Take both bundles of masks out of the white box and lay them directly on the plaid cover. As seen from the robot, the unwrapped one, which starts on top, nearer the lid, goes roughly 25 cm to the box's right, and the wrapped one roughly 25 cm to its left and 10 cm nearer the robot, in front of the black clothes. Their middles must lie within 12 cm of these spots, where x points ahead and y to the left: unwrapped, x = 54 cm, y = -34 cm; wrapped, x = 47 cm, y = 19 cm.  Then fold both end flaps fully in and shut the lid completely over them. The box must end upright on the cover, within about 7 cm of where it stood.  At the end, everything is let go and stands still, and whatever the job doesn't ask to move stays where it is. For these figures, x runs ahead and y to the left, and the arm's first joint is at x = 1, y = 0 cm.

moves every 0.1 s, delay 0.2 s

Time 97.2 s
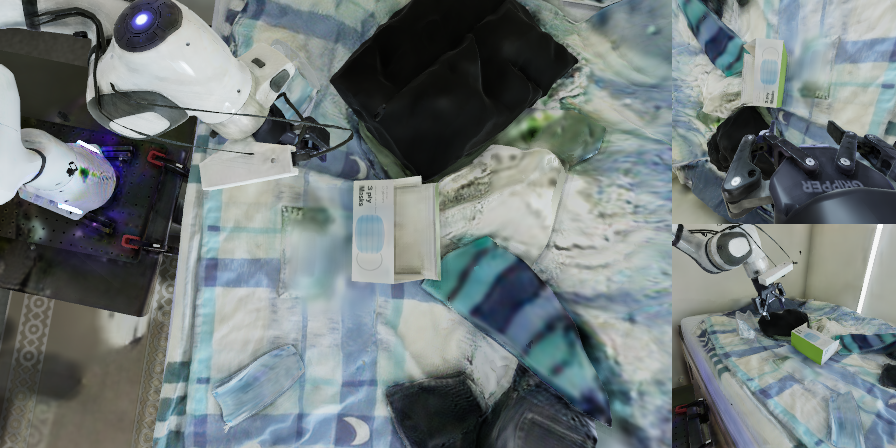C583 R489680297534593487406533494087e351595307

R542512477507501519500
R544514477507500518500
R545517476507500517500
R546519474507500517500
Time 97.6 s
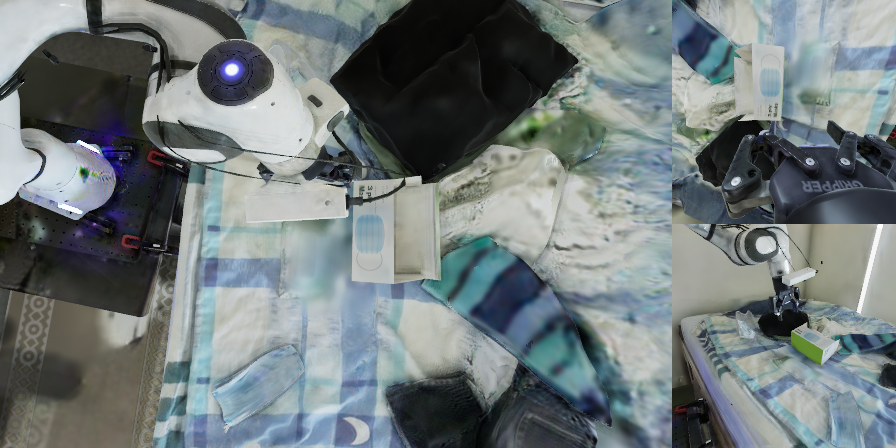C583 R498683288518598492402518499087e369597307

R544521474506500514500
R540522477505499511500
R534522482504499508500
R528519487503499507500
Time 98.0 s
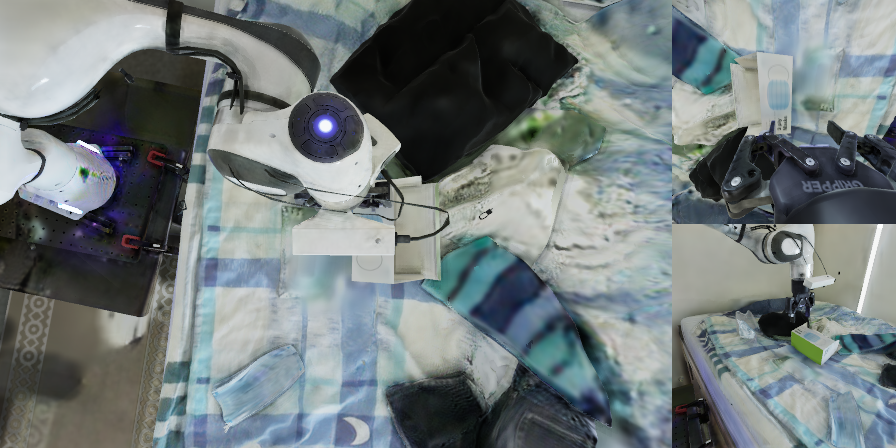C583 R508687280506600497400506501087e387602308

R522516491503498505500
R517511496503498504500
R513510498503498504500
R511510499503498503500
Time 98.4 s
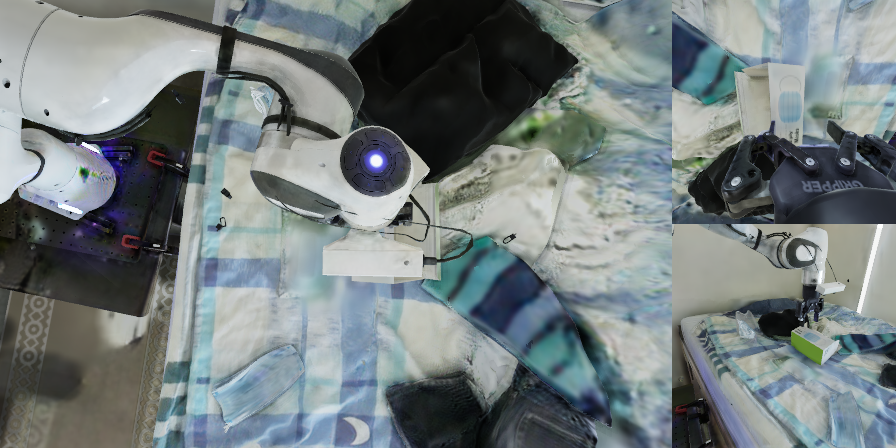C583 R515691275503600497400503502087e397608307

R510510499504498503500
R509512498504498503500
R509512498503499503500
R509512498503499503500
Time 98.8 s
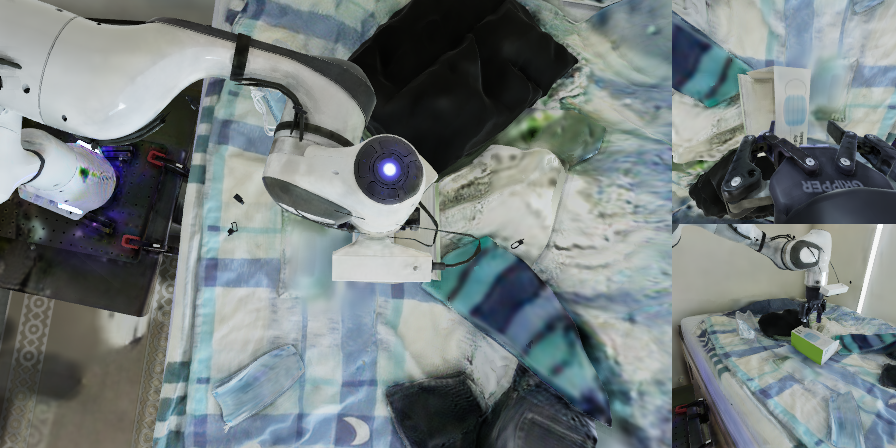C583 R517692274502600497400502502087e400610306

R508511501503498503500
R506509503503498503500
R504508504504498503500
R503507504504498502500
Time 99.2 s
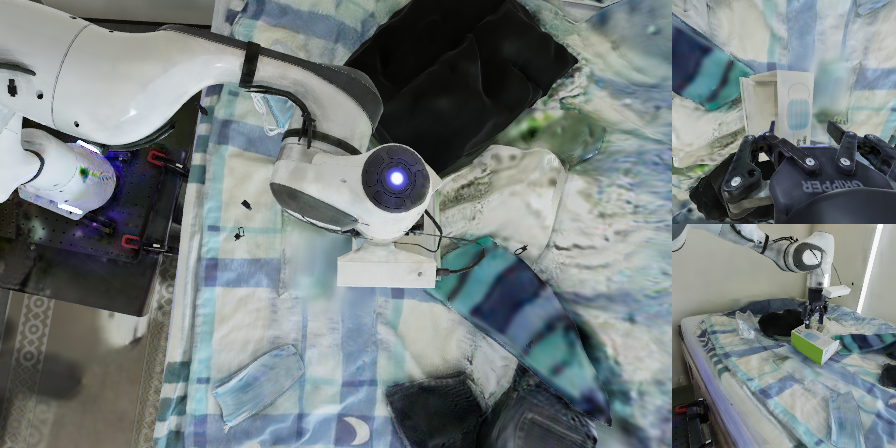C583 R518693272502600497400502502087e402611306

R503506504504498502500
R502506504503499502500
R502506504503499502500
R503505503
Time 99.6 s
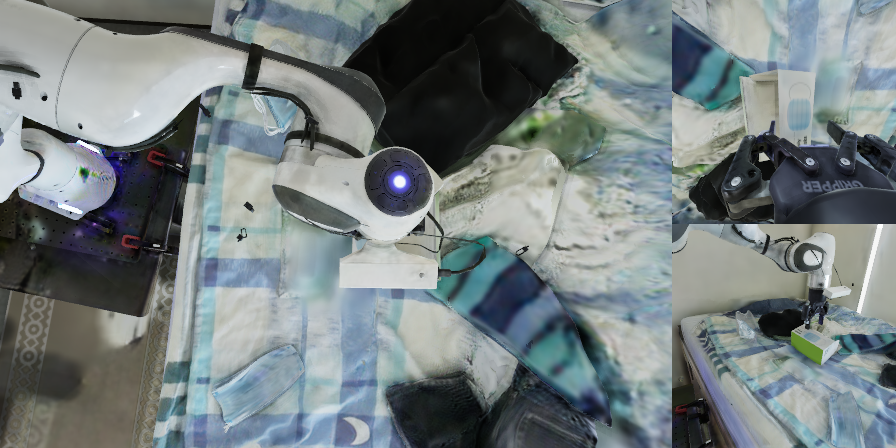C583 R518694273501600499400501501087e403612306

R502503502
hold
hold
R499498501
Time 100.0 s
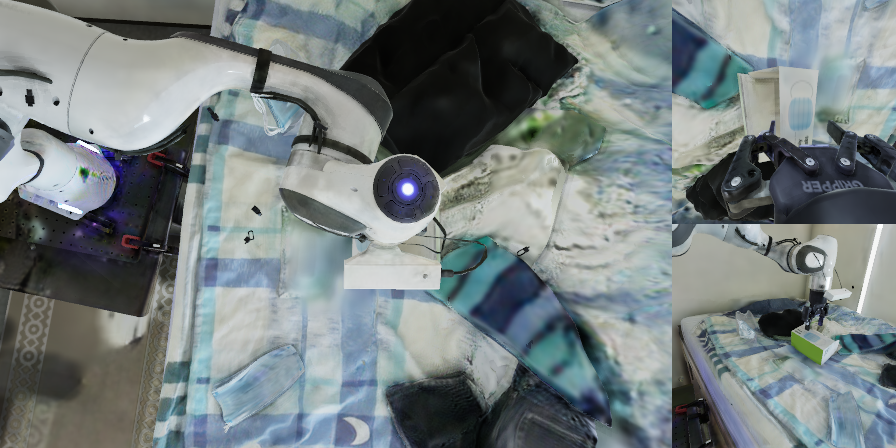C583 R519696273500600500400500500087e404613305

R499499501
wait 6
R498508500
R498516500
R498526500
R500534500
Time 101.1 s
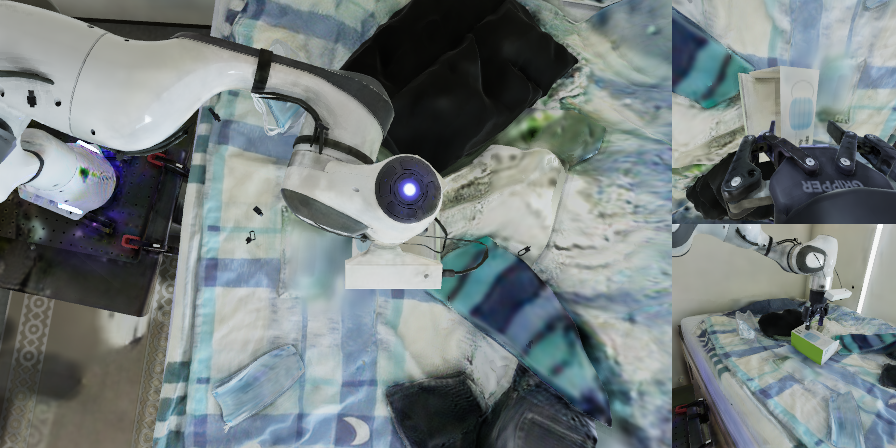C583 R519696273499600501400499500087e405614305

R502535499
R502534499
R503523499
R503513499
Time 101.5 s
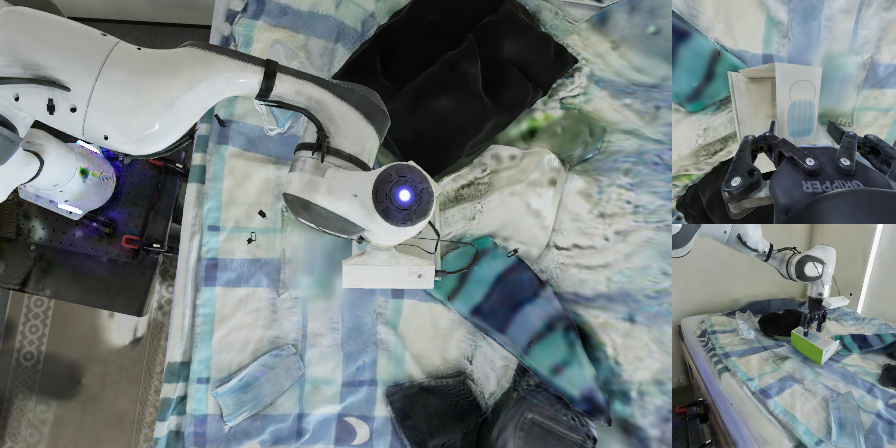C583 R518705274498600501400498501087e406614305

R499504498
R495499498
R488496498
R481493499
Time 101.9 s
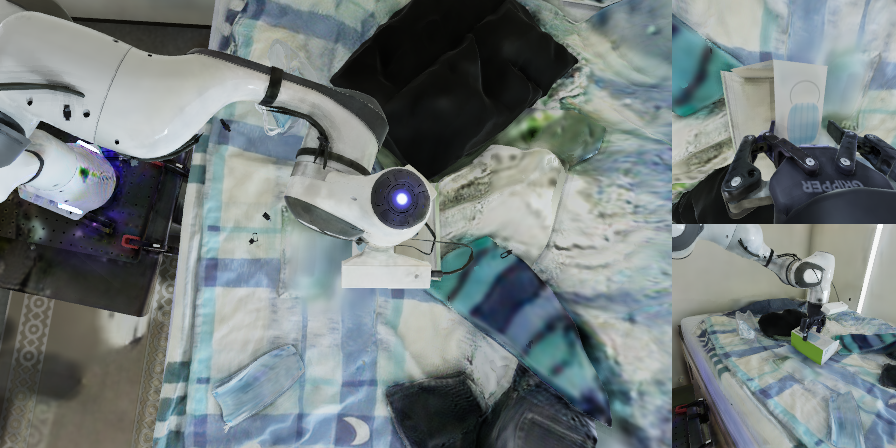C583 R518708274498600501400498501087e406614305

R476491499
R472491499
R469492498
R468494498498499498500
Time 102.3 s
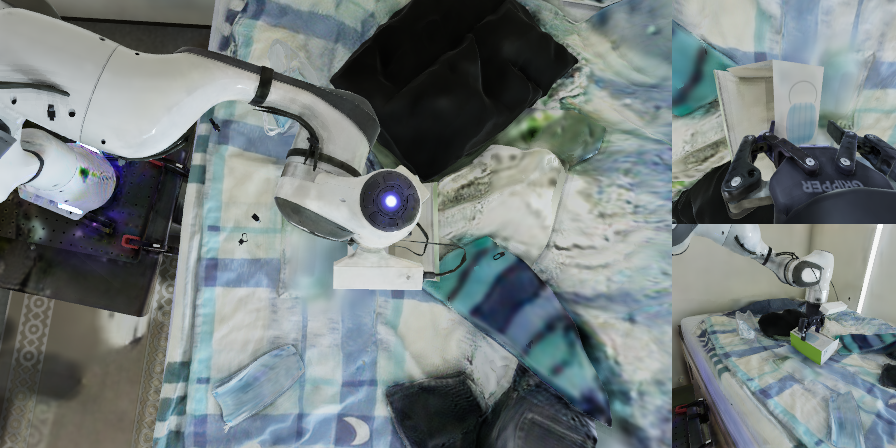C583 R513706274498600502400498501087e402612305

R467496497497499498500
R468498497497499498500
R475499498497499499500
R477501498497499499500
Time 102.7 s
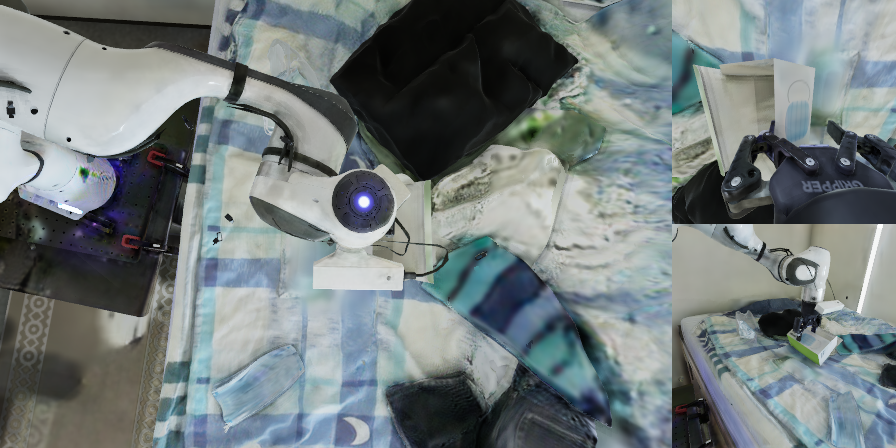C583 R506705274498600503400498502087e396607305

R480502498497499498500
R482502498497499498500
R485502498497499498500
R486501498497499498500
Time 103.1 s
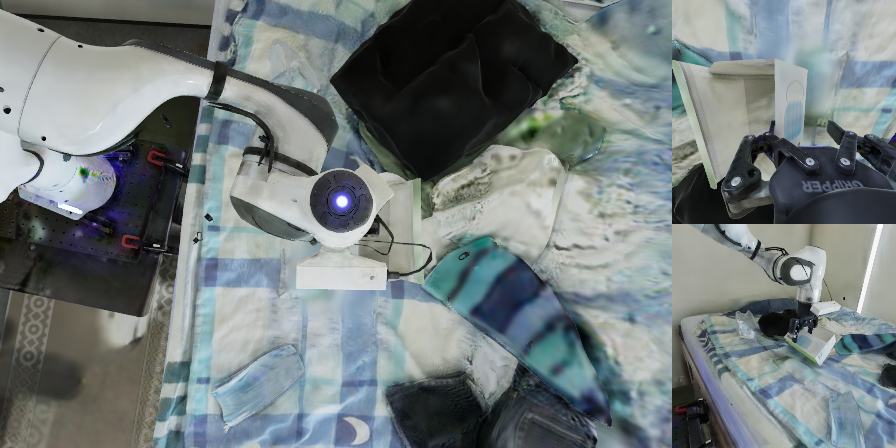C583 R500705274498600503400498502087e391605305

R487501497497499498500
R487501497497499498500
R487501497497499498500
R488500497497499498500
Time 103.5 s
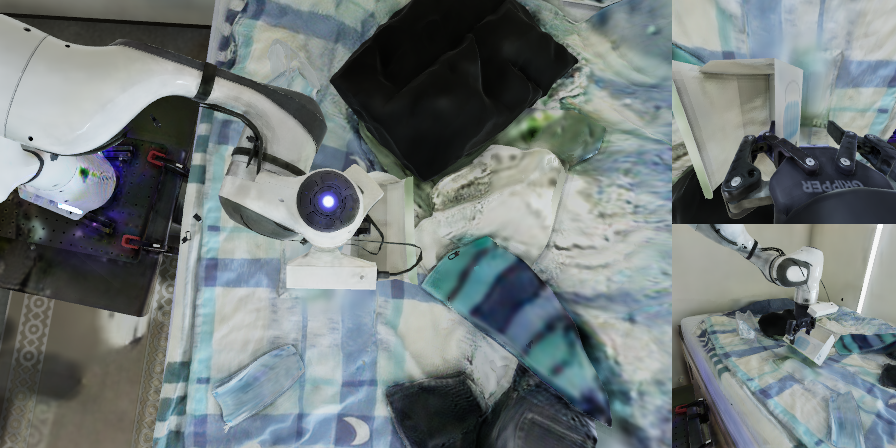C583 R497706274498600503400498502087e389603305

R491500497497499498500
R494499496497499498500
R496499496497499498500
R497499496497499499500
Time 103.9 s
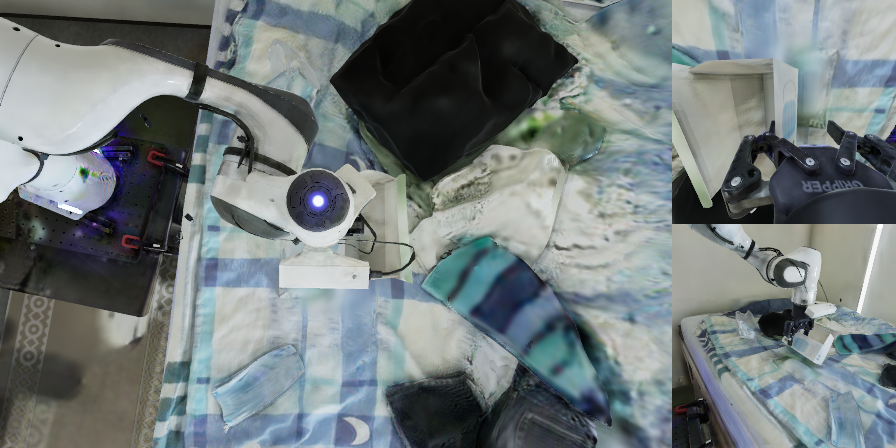C583 R495706274498600503400498502087e387602305

R498499496497499499500
R498499497497499499500
R499500498
hold
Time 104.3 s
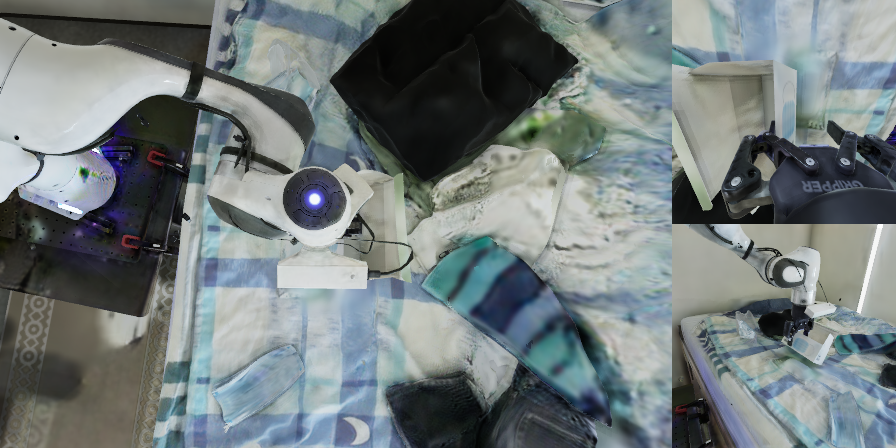C583 R494706273499600501400499500087e386602305

hold
hold
hold
hold
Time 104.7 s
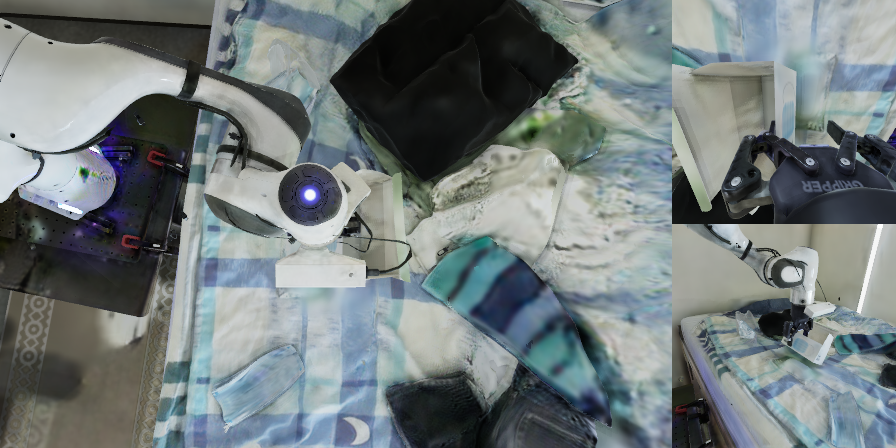C583 R494706273500600500400500500087e385601306

R501500500500501500460
R501500500500501500460
R501500500500500500460
R501500500500500500460
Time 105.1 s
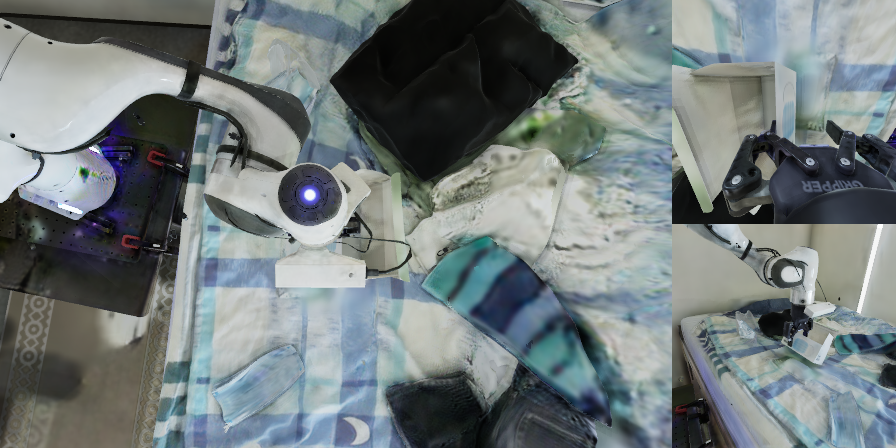C583 R494706273500600500400500500074e385601306

R501500500500500500460
R501500500500500500460
R501500500500500500460
R501500500500500500465
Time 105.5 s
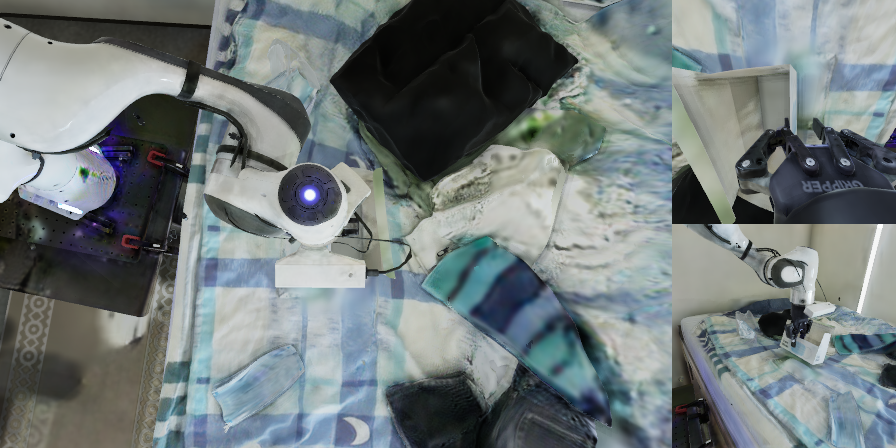C583 R494706273500600500400500500035e385601306

R501500500500500500475
R501500500500500500485
R501500500500500500495
hold
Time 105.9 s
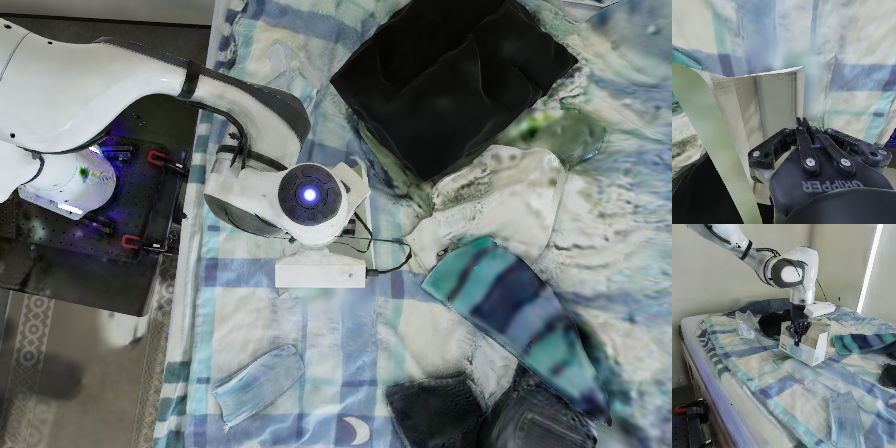C583 R494706273500600500400500500003e385601306

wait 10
R494495500
R487491501
R480491501
R474492501
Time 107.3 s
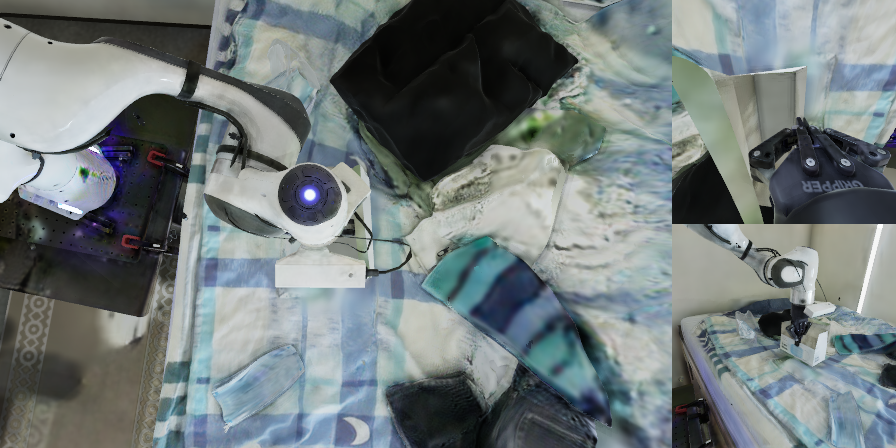C583 R494706273500600499400500500002e384601306

R471495502
R471497502
R474498501
R478501500
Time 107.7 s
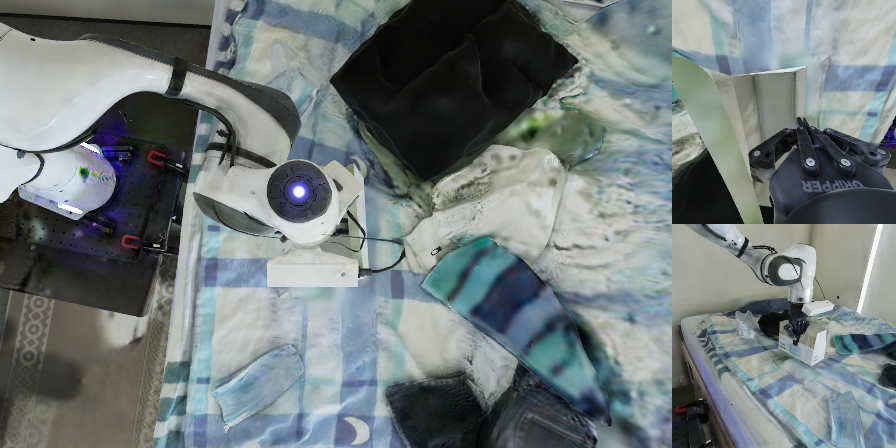C583 R490704273500600499400500500002e381600306

R481504500
R484507499
R485508499
R488505499
